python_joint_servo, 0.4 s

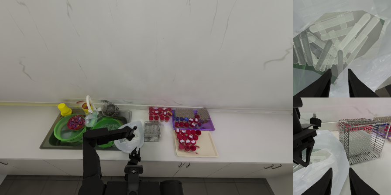R joints 0 -7 56 -95 30 -68 36, 354 -1 121, 96 -25 -14, -26 -97 -1, 26. L joints 76 -23 -104 86 89 27 -68, 466 87 69, 0 0 -100, -60 -80 0, 26. Camera -71 -41 1234, 69 -2 -73, 0 -100 3
right.servo_j([0.005, -0.123, 0.985, -1.663, 0.528, -1.189, 0.629])
right.gripper.move(0.026)
left.servo_j([1.334, -0.408, -1.816, 1.493, 1.560, 0.466, -1.180])
left.gripper.move(0.026)

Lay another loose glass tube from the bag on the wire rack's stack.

right.servo_j([0.001, -0.113, 0.983, -1.662, 0.526, -1.183, 0.636])
right.gripper.move(0.027)
left.gripper.move(0.028)
